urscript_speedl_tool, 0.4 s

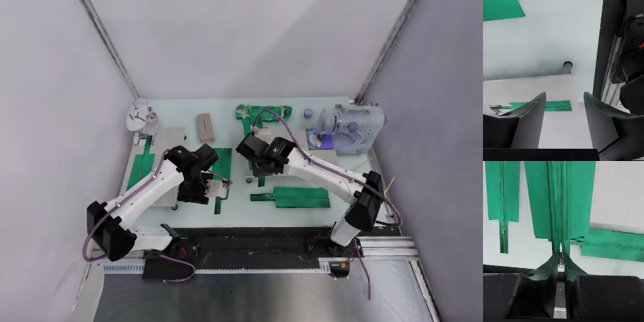R 53 763 415, -5 84 53, 99 -2 12, 8. L -205 791 343, -3 100 4, -12 4 -99, 54. Camera 958, -2 86 51, 100 2 0

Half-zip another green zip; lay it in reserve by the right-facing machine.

speedl(in_tool([0.000, 0.000, 0.002, -0.01, 0.00, -0.01]), a=5) # right
rq_move(252) # right
speedl(in_tool([0.073, -0.010, 0.003, 0.13, -0.32, 0.61]), a=5) # left
rq_move(97) # left
